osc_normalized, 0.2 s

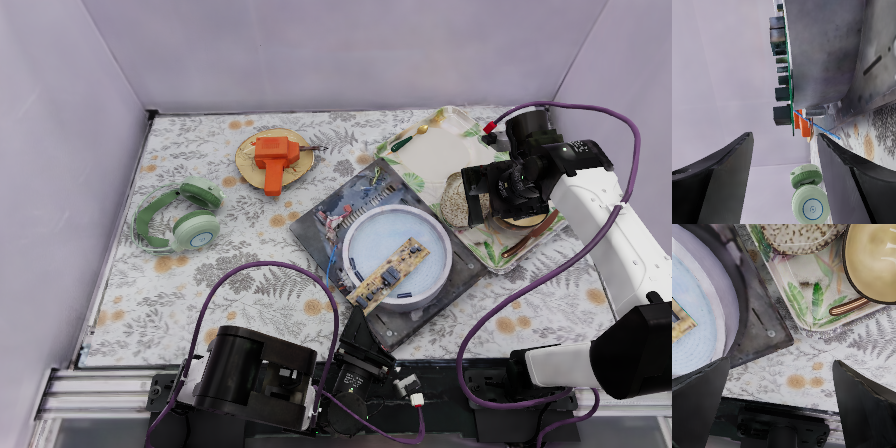R 286 -261 180, 40 7 -91, 15 -99 0, 84. L 117 -1 91, 92 -40 -4, -1 7 -100, 52. Camera -127 25 847, 51 2 -86, 0 -100 -2

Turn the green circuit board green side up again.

[0.000, 0.000, 0.000, 0.000, 0.000, 0.000, -0.99, 0.003, -0.001, 0.002, -0.003, 0.004, -0.003, -0.23]
